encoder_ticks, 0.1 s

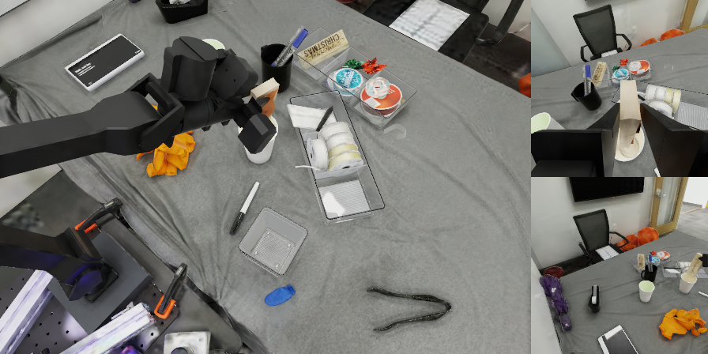R joints -8 79 51 0 -1 11, 423 -58 248, 88 -11 -47, -21 -96 -18, 20. Camera 115 -331 725, 35 29 -89, 64 -77 0
1953,2949,2632,2044,2033,2177,20

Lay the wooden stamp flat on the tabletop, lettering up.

1953,2949,2630,2046,2032,2191,0
